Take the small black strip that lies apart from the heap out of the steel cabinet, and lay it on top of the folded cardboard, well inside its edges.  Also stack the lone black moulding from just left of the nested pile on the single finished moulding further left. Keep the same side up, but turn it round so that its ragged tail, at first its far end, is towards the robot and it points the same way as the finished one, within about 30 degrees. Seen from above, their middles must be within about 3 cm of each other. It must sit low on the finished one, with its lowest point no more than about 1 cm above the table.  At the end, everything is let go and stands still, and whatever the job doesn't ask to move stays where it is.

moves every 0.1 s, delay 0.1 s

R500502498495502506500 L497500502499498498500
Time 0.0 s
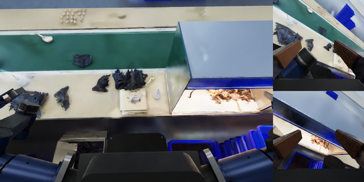C563 R625615316494560579588465533076 L379632320504565576585458531075

R501503495490504511500 L494501504498497497500
R499511491478510519500 L491504507495492492500
R496518489468514528500 L490504510493487486500
R493526486462517528500 L492508508491484484500
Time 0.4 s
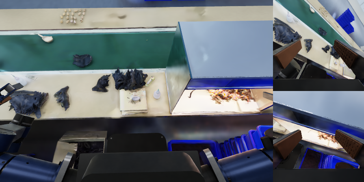C563 R624619313483579559597503523076 L376632325504567574572447544075

R488530484458518527500 L494508508490481482500
R487532480457520525495 L497510508490479483500
R487533477457522523495 L500510508491478485500
R487528477458524522494 L503512508491478486500
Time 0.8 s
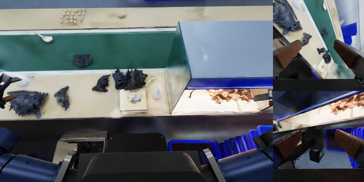C563 R617632305459590513587543477072 L376634329502574567535437569075

R488524477459526521500 L505514509492477487500
R490519479461528519500 L507517508492477488500
R491515481461530517500 L508518508492478489500
R492511487463532515500 L509519507493478490500
